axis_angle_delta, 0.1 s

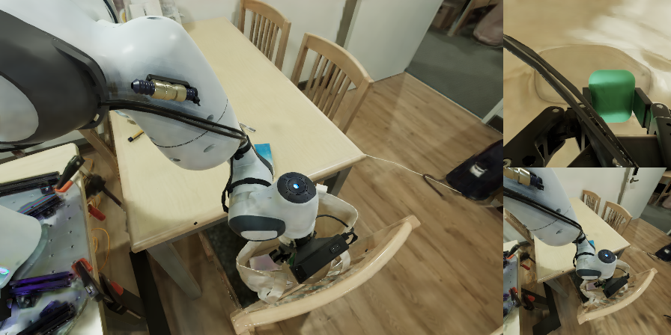R 580 -268 -95, 9 -7 -99, -99 -5 -9, 44. Camera 355 -420 605, 31 55 -78, 87 -49 1

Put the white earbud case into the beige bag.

position: -0.1 0.0 0.2; rotation: 0.46 0.89 0.01 0.5; gripper: 7.3
